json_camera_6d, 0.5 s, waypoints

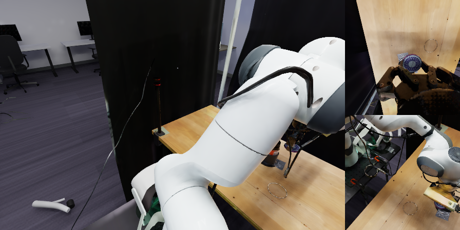R 565 149 829, 0 85 52, -80 31 -51, 66. Camera 722, 0 -85 -53
{"arm": {"position": [0.565, 0.149, 0.829], "rotation": [0.601, 0.419, -0.681, -0.800, 0.315, -0.511], "gripper": 0.066}}

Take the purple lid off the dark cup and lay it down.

{"arm": {"position": [0.605, 0.197, 0.790], "rotation": [0.625, 0.416, -0.661, -0.781, 0.334, -0.528], "gripper": 0.026}}
